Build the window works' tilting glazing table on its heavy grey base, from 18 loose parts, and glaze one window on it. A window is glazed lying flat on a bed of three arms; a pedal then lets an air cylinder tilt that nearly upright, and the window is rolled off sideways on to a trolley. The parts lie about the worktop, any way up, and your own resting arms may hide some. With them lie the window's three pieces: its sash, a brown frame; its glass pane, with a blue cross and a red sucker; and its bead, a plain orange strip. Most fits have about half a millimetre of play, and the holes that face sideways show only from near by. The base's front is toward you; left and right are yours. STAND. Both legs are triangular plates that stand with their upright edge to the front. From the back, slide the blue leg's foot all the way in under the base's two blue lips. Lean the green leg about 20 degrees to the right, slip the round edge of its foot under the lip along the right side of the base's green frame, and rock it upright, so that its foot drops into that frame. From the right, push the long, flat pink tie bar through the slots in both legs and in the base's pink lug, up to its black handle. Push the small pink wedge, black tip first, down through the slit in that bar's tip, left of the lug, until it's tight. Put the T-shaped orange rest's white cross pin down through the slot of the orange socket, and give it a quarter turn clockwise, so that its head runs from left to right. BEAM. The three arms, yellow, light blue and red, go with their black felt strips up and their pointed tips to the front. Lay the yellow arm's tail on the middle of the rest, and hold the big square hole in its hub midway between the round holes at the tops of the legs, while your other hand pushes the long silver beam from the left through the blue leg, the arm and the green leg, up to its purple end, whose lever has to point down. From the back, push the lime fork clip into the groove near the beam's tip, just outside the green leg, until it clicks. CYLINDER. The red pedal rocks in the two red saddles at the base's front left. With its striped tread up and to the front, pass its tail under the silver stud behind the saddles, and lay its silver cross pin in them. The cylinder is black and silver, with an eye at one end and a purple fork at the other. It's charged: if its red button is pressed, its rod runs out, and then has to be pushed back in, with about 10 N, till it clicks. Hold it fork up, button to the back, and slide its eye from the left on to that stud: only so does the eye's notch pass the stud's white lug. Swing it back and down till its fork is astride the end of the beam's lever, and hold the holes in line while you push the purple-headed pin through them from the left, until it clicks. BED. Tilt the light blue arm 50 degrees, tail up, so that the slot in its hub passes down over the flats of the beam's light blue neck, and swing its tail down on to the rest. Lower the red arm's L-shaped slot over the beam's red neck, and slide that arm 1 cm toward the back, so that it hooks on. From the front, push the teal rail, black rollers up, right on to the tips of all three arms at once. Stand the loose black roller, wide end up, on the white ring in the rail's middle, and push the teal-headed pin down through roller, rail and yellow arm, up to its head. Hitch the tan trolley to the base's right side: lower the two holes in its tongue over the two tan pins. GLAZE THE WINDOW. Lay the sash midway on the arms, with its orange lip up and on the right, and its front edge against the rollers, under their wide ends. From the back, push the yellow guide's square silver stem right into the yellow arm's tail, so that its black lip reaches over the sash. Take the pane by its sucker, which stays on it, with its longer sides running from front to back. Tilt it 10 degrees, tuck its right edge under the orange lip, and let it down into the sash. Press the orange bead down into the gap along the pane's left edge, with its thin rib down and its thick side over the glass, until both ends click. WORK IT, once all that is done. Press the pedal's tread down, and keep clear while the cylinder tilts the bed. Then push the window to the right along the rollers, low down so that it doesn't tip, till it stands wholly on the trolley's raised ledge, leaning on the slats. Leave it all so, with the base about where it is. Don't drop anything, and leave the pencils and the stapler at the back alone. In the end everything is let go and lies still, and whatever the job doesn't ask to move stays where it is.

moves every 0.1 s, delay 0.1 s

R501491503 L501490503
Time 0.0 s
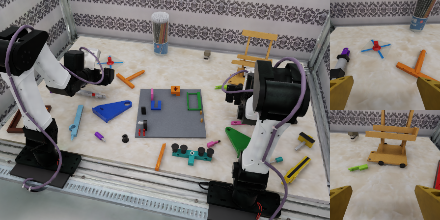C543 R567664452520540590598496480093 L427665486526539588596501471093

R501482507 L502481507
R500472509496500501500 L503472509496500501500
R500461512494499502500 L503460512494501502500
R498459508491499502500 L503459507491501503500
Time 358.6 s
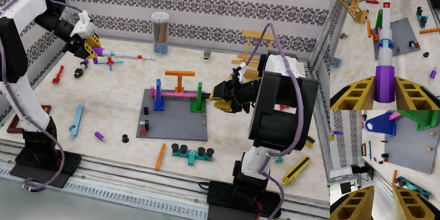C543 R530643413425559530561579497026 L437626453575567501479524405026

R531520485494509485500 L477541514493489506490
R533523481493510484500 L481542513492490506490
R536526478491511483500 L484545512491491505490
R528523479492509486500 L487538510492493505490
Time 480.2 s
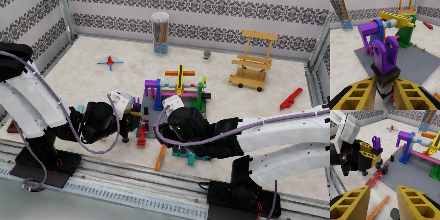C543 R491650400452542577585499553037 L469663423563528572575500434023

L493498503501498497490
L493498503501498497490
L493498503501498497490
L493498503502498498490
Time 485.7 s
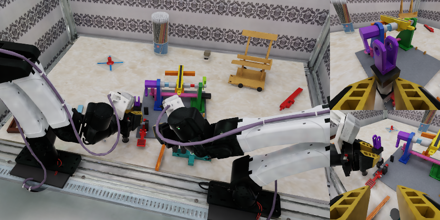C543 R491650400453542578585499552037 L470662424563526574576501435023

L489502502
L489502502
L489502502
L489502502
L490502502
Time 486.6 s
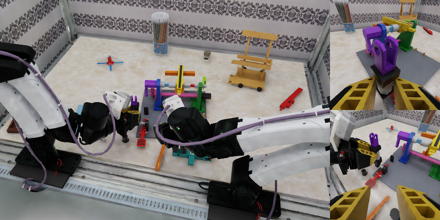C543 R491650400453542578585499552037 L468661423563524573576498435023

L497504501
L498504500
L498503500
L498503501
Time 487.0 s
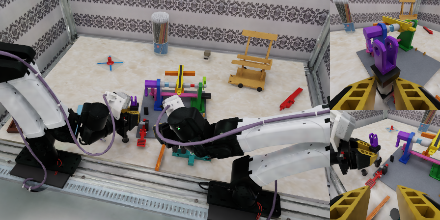C543 R491650400453542578585499552037 L468662423563524573576498435023

L498503501
L498503501
L499502500
L499502500
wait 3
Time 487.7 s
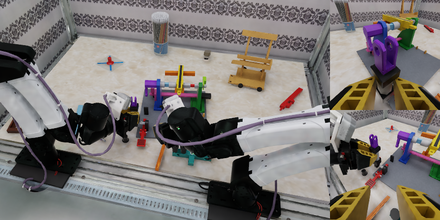C543 R491650400453542578585499552037 L468662423563525573576499435023

hold
L501498501
L502497500501500499490
L504496500
L506496500
L506496500
L506496500
L506495500
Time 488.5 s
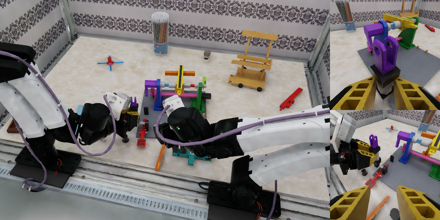C543 R491650400453542578585499552037 L467663424562526574577500436023

L506495500
L507495500
L506495500
L506494500
L506493500
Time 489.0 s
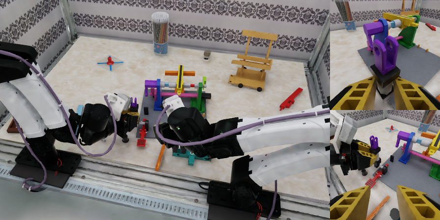C543 R491650400453542578585499552037 L468663424562526574577500436023

L505494500
L503497500
hold
hold
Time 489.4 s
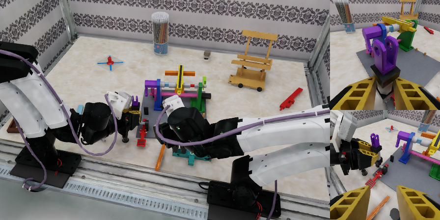C543 R491650400453542578585499552037 L469661424563524574577499436023

hold
hold
L500502500
L501503499500501501490
L502503499
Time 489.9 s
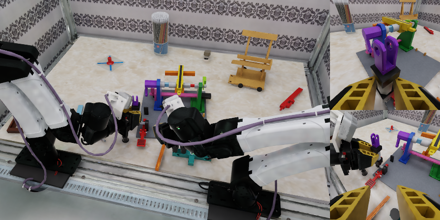C543 R491650400453542578585499552037 L469662424563524574576499436023

L503501499
L505500499
L506499498
L507499498
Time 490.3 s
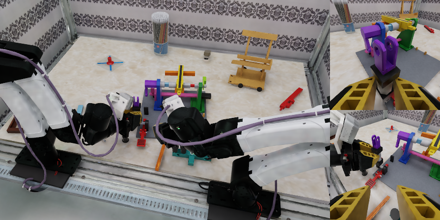C543 R491650400453542578585499552037 L470662424563525574576500436023

L507500498
L506499498
L505499499
L504499499
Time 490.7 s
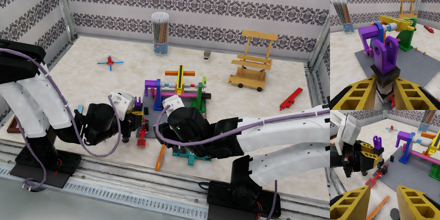C543 R491650400453542578585499552037 L471662423562524574576500435023

L502499499
L502499499
L502499499
L502499499
L502499499
L502499499
L502499499
L502499499
L501500499
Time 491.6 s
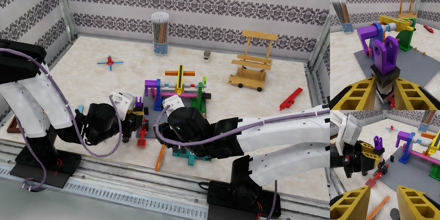C543 R491650400453542578585499552037 L472662423563525574576500435023

hold
L504499499
L507500499
L507500499
L508499498499501498490
L507498498499501497490
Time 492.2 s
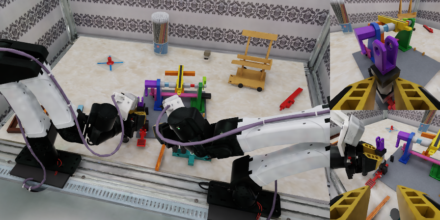C543 R491650400453542578585499552037 L473662423563525574576501435023

L504499499500500498490
L502500500
hold
hold
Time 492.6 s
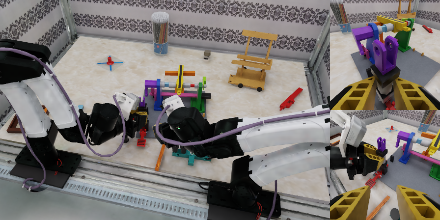C543 R491650400453542578585499552037 L474662423563525574576500435023

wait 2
L500500501498500499490
L500500501497500499490
L500503501495501500490
L500506500493501502490
L499506501492501502490
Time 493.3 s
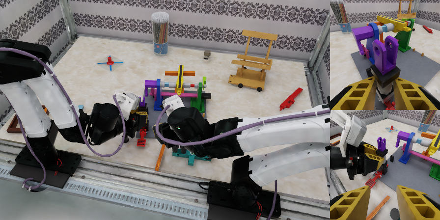C543 R491650400453542578585499552037 L474662423563525574576499435023

L499506501492501502490
L499506501492501502490
L499506501492501503490
L499506501491501503490
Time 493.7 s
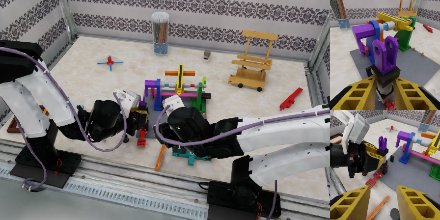C543 R491650400453542578585499552037 L474662424563530572576496435023

L499506501491501503490
L499507501491501503490
L499507501491501502490
L499507501490501502490
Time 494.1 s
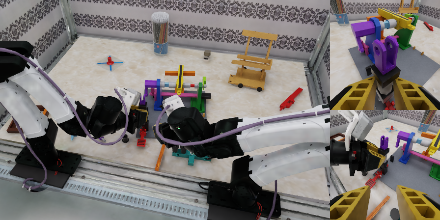C543 R491650400453542578585499552037 L474662425563534570576492436023

L498507501490501502490
L499507501489501503490
L499507501489501503490
L499507501489501503490
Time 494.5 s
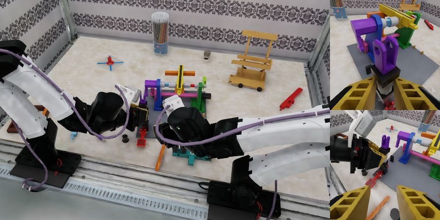C543 R491650400453542578585499552037 L474663426562540567576488436023

L498507501488501502490
L498508501487501502490
L498508501486501503490
L499509500485501503490
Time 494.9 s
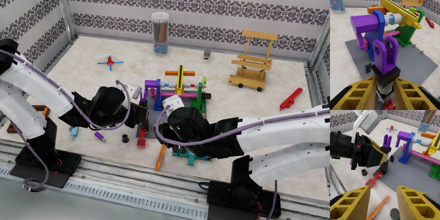C543 R491650400453542578585499552037 L474663427562546563576483437023

L498510500483501503490
L498510500482502503490
L499510500482502503490
L499510499482502503490
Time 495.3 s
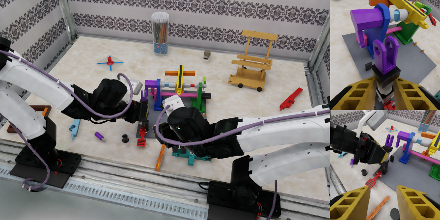C543 R491650400453542578585499552037 L475664429562555556576475440023

L499510498482502502490
L499510498482502502490
L499510498482502502490
L499509498483502503490
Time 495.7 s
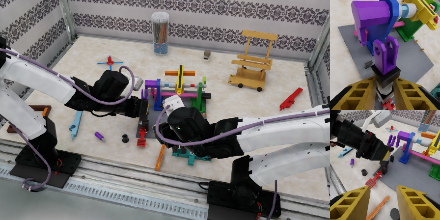C543 R491650400453542578585499552037 L475665431562562548576467444023

L499508499484501503490
L499508500484501503490
L499507500485500502490
L499507500486500502490
